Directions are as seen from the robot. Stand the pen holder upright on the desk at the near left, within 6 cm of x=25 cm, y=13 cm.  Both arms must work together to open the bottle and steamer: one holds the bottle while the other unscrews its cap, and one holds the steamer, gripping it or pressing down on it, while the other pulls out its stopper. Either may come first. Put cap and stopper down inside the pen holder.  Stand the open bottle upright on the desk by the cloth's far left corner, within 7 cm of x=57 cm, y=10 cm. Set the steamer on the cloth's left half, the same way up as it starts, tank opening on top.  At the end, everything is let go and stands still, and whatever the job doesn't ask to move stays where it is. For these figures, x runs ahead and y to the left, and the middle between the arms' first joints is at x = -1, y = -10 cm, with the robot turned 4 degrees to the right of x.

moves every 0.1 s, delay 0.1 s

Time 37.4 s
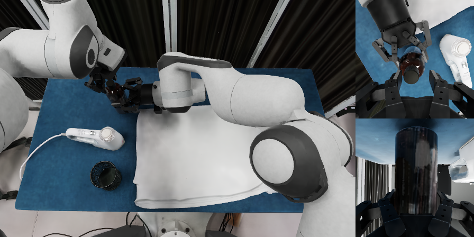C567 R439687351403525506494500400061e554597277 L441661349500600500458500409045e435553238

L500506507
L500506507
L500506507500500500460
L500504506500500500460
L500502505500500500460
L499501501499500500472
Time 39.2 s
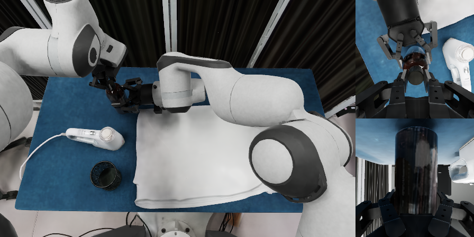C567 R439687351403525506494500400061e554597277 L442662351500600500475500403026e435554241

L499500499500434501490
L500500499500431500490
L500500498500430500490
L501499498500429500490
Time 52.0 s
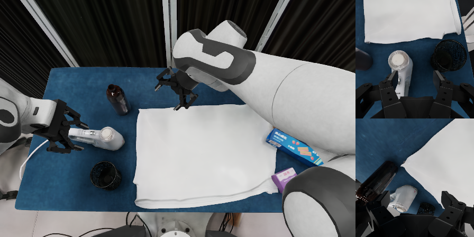C567 R491676341448583480575534444085e556566254 L421671308549587496490501400058e419550216

R553492478526468477500 L461536535498505493500
R553493479526469477500 L465537528497504496500
R553492479526469477500 L472534519496503499500
R553492478526468477500 L477529511495502501500
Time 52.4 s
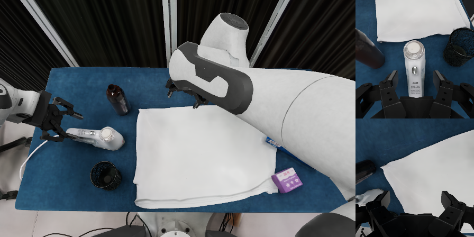C567 R503672338470595489592526472085e554559243 L414676317558582496487504401058e427553236

R549492479524470479500 L483522505496501502500
R545493480522472481500 L488516502496500502500
R535496482517477485500 L491512500497500502500
R527498484512482488500 L491511499497500501500
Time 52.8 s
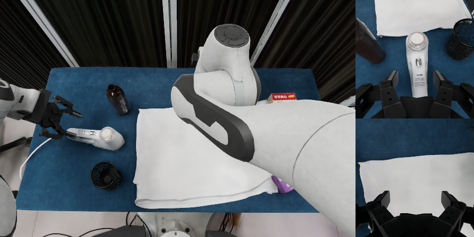C567 R517669335490599506600510501085e552553230 L412680319558581494485503401058e430556245

R517502488507487492500 L491511498497499502500
R510504492504491495500 L491512498497499502500
R505505495503493497500 L492512498497499502500
R504506496502493497500 L494510499497500502500
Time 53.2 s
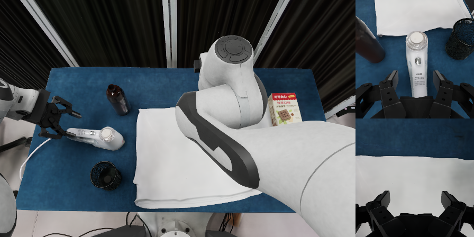C567 R521667332496599512600503509085e552551223 L411681319558581493486502401058e430556246

R503506496502493497500 L496507500
R503506496502494497500 L498503501
R502505496501495498500
R501503497501497499500 L500497500
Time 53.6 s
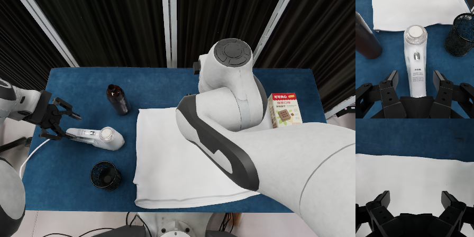C567 R522668332497599513599501513085e552551223 L409684319557582491485499401058e430558248

L501496499
L501497499
L501497498
L501497498
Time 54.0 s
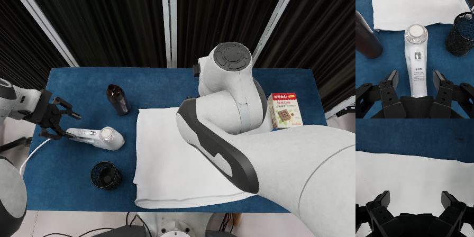C567 R522669331498599514599500515085e552551223 L409684319556582491485500401058e430558249

L501497498
L501497498
L501497498
L501497498
L504502498
L506508497500499500500
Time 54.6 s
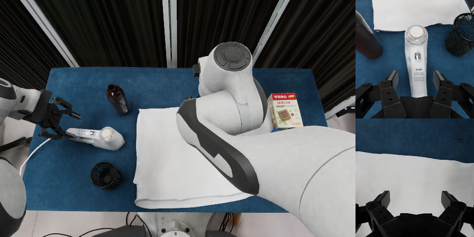C567 R522668331498599514599500515085e552551222 L410683319557582491485500401058e430558249

L513520495500497500500
L520531493500496500500
L523537494501496500500
L522539495501497501500
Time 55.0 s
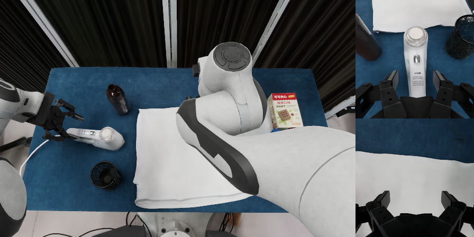C567 R522668331498599514599500515085e552551222 L414687318558581493488499401058e431558249

L515533497
L508527499
L503520501
L500515502
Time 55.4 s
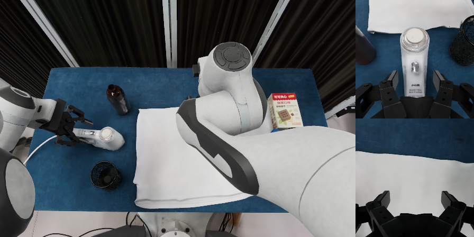C567 R522668331498599514599500515085e552551222 L418692316559581493489499401058e432559250

L500513502
L500513502
L500513502
L500513502
L500512501501500502460
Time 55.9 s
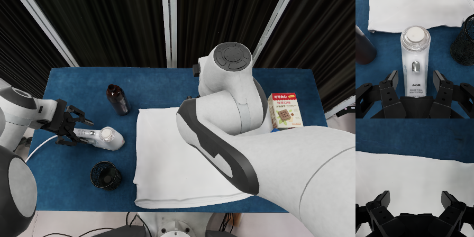C567 R522668331498599514599500515085e552551222 L418693317558581494490500401058e432559251

L500509500500500502460
L500505500500500501460
L500501501500500500460
L500499500500500500469
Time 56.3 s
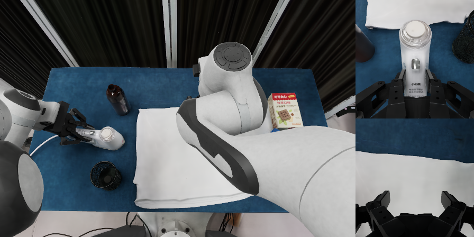C567 R522668331498599514599500515085e552551222 L418696317557582494490500401031e433560252

L500499500500500500469
L500499500500500500469
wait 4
R500501499499503500460 L500495500
R499501498499506500460 L501490500
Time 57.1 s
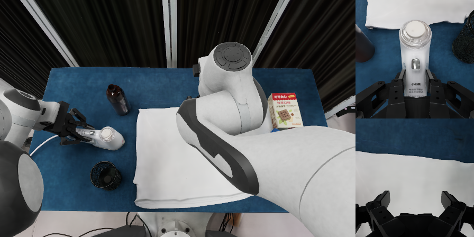C567 R522668331498599514599500515085e552551222 L418696317557582494490500401031e433560252

R498501496499513501460 L507484500
R497501494499518501472 L513477500
R497502490498526501486 L527470501
R497503487498532501500 L540463499
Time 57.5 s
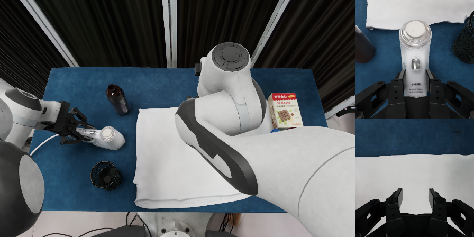C567 R521669330498599513600502500043e551551222 L419696317556582494489500401031e433559251

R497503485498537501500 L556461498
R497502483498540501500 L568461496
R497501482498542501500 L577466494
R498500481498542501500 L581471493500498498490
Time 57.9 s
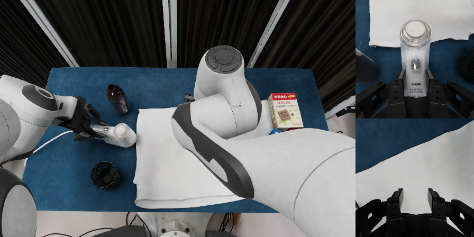C567 R519671326500600509592504460042e551551222 L434691319555583494489500401031e435556245

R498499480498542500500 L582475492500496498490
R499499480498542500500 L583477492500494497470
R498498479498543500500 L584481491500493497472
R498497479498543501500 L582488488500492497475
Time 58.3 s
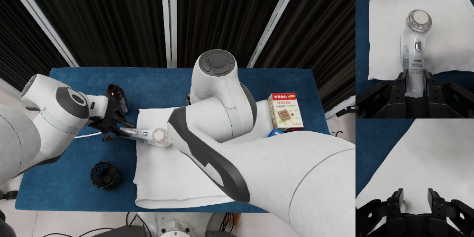C567 R518673322501600505564503423042e551551222 L458687318556583495491500400020e436553237

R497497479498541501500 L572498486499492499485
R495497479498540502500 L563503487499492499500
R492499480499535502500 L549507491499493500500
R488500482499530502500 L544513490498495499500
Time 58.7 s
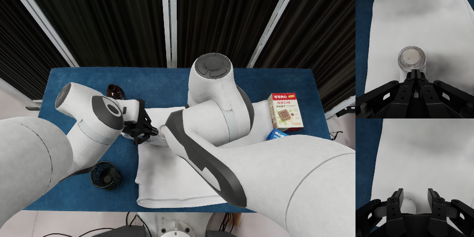C567 R517674318502600501526500403042e550551221 L479687316557582501497503400001e440552234

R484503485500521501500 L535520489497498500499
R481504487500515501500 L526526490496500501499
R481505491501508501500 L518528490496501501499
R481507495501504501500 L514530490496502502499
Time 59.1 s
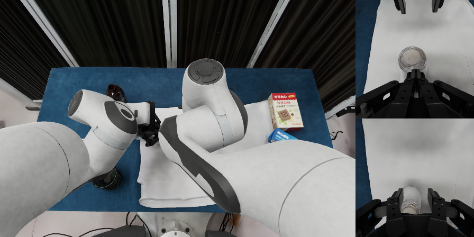C567 R512675314501600499503499400042e549551221 L487687315559581505503504400001e442552234

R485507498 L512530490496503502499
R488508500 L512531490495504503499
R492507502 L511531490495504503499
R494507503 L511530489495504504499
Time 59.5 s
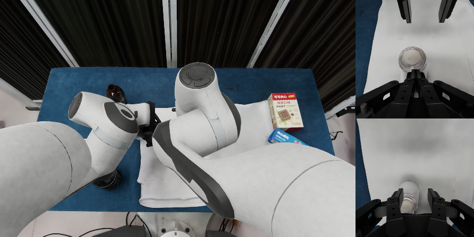C567 R509676313501600499501499400042e549551221 L487688316560580506504504400001e442552234

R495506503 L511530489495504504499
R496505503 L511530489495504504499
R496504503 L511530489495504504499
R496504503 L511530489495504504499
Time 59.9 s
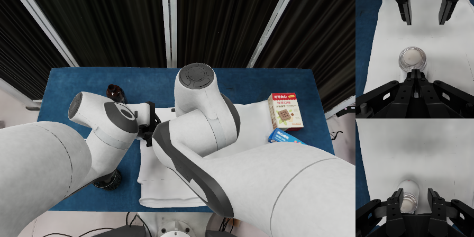C567 R508676313501600499500499400042e549551221 L487688316560580506504504400001e442552234

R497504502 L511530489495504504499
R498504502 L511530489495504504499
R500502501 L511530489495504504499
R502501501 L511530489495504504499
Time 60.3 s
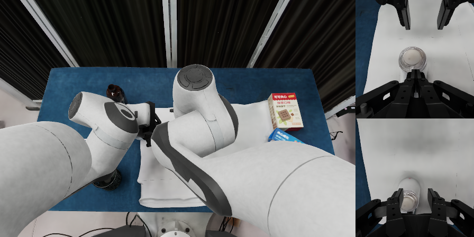C567 R507677313500600500501500400042e549551222 L487688316560580506504504400001e442552234

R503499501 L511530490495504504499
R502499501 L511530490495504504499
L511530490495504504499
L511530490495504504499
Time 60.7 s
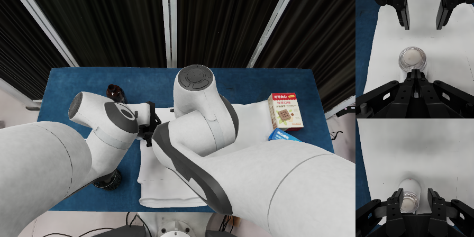C567 R507678313500600500501500400042e549551223 L487688316560580506504504400001e442552234

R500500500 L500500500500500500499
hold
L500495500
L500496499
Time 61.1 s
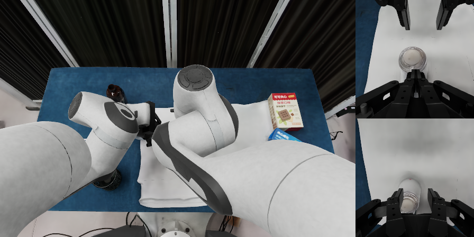C567 R507678313500600500501500400042e549551223 L487687316560580506504505400001e442552234

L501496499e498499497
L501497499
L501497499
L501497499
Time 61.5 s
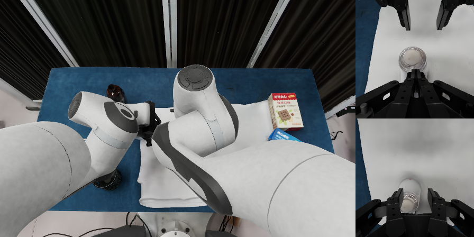C567 R507678313500600500501500400042e549551223 L487687316560580506504505400001e442552234

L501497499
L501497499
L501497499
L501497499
